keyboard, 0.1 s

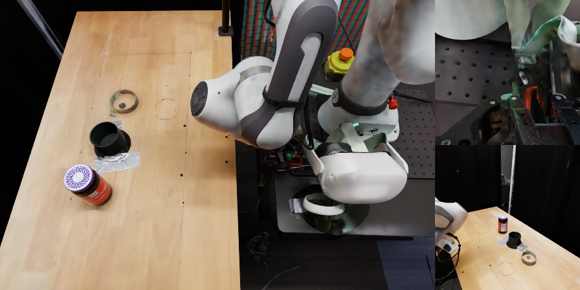R 204 673 338, 72 69 5, 9 -2 -100, 25. Camera 725, -1 89 46, 100 1 0

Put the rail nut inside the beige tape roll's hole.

> d7 f6
